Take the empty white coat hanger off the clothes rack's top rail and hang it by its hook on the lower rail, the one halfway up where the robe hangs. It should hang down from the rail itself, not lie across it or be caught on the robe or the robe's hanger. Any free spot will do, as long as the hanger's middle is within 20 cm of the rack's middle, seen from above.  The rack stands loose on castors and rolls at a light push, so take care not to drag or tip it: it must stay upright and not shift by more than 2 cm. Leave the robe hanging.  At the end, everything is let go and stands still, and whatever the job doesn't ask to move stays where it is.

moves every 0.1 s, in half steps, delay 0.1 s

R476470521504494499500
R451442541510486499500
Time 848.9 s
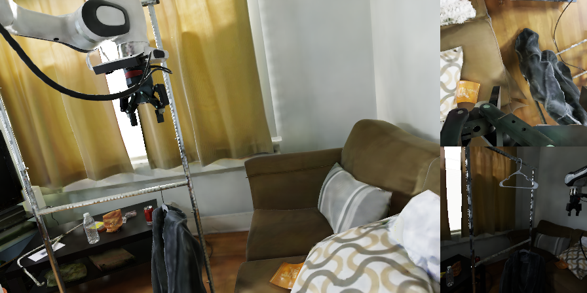C513 R446521445496600494407499538085e365454363

R428414558514480497500
R413394565517476500500
R407386563517476500500
R408386561517476500500
R411390561517474500500
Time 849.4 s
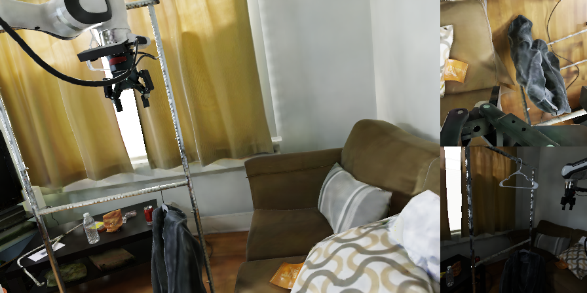C513 R434507457499600503404498527085e363454361

R414392561516474501500
R415394563514474500500
R415394563514474500500
R417396564514474500500
R417396567513474501500
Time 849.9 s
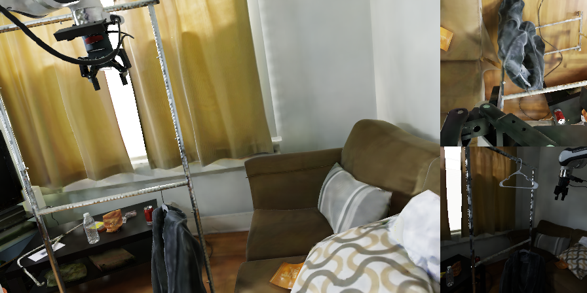C513 R418488469500599514401498512085e362454361

R418396568513474501500
R421396571513474501500
R421398574513474501500
R421396574511474500500
R421396574513472499500
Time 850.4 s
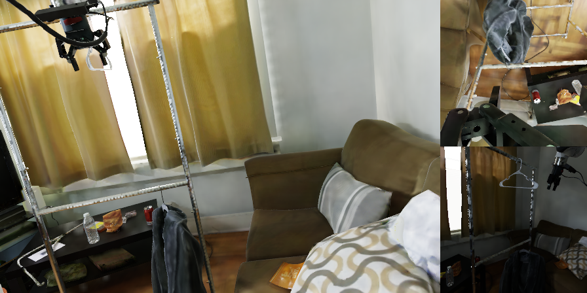C513 R402470481498597524400499497085e363454366

R421396577513472499500
R445424555508480500500
R470454535504488501500
R493478518499492501500
R500490508
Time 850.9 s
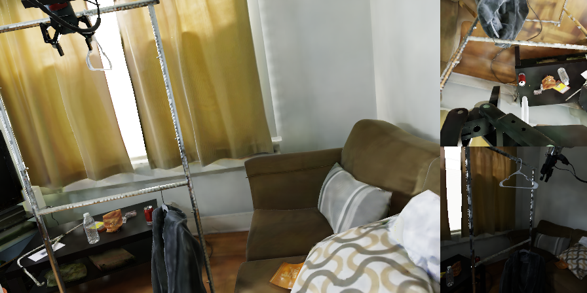C513 R391456491497595531401501486085e364455375

R499492504
R499492501
R500492500
R501496499
hold
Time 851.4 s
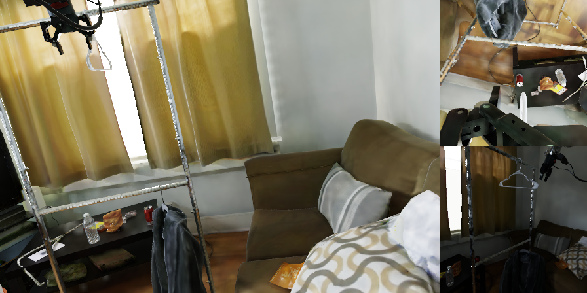C513 R390455492496595530401500484085e365455378

hold
hold
hold
hold
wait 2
R500512525500500500460
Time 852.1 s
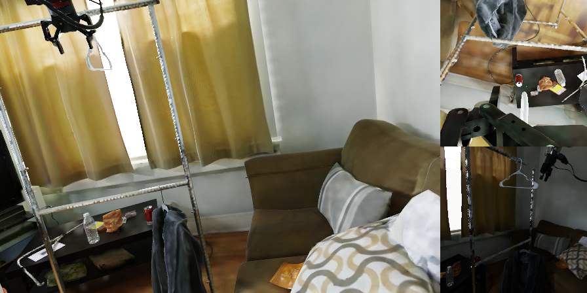C513 R391455492495595530401500483085e365455379

R502520547500500500460
R502526564500502500460
R502518558503502500465
R500512559504502499474
R497506554507502499484
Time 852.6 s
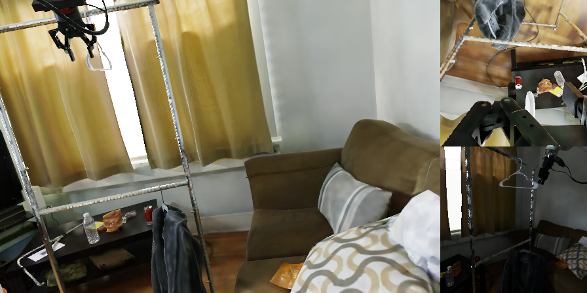C513 R392460497494596527401499483045e367456384

R495502551507502499493
R495500548507502499500
R494500542506502497500
R494500542504502499500
R494500540504502499500
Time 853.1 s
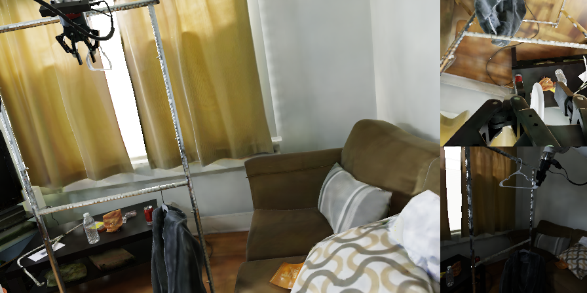C513 R392461502494596528402499482037e367457388

R494500540504504499500
R494500537504504499500
R493498530504504499500
R492494525504504499500
R492492520504504499500
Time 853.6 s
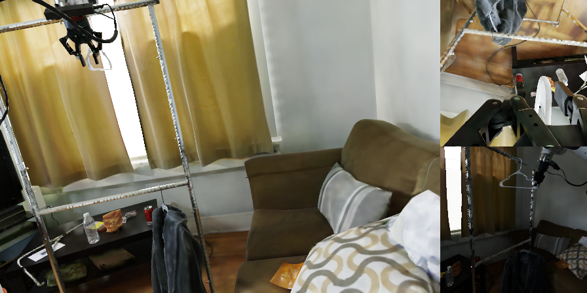C513 R392462506494596528402499482037e368459391

R489492517504504499500
R490494516504504499500
R489494514504504499500
R492496514
R494498511
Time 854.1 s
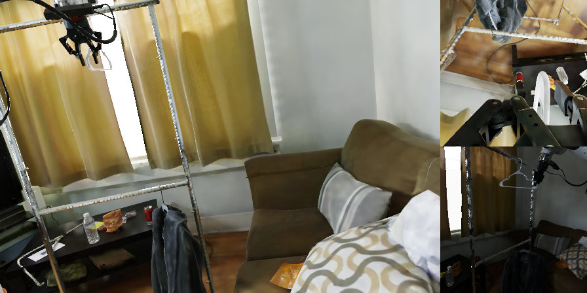C513 R391462507494596529401499483037e368459392

R501500507
R503500503
R506502500
R506502497
R506502497
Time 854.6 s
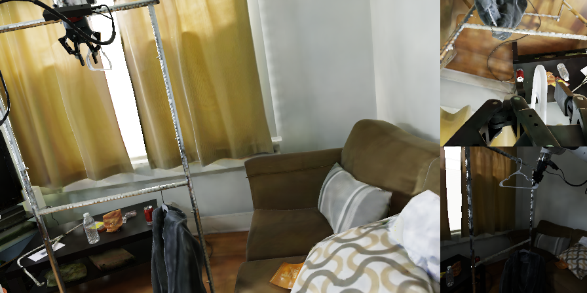C513 R391461508495595530401500484037e368459392

R503502497
hold
hold
hold
R500500497500500500463
